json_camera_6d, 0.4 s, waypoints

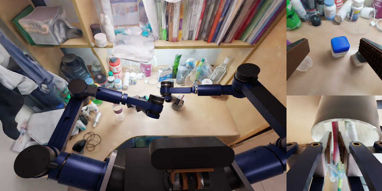R 295 41 1039, 51 8 86, -75 -45 48, 10. L -66 29 935, -35 -20 92, 89 -38 26, 74. Camera 985, 0 -56 -83
{"right": {"position": [0.295, 0.041, 1.039], "rotation": [-0.424, 0.889, 0.170, -0.751, -0.451, 0.483], "gripper": 0.010}, "left": {"position": [-0.066, 0.029, 0.935], "rotation": [-0.295, -0.905, -0.308, 0.889, -0.378, 0.259], "gripper": 0.074}}

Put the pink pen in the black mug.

{"right": {"position": [0.295, 0.041, 1.039], "rotation": [-0.424, 0.890, 0.169, -0.751, -0.450, 0.484], "gripper": 0.025}, "left": {"position": [-0.066, 0.028, 0.935], "rotation": [-0.296, -0.905, -0.306, 0.890, -0.378, 0.257], "gripper": 0.075}}
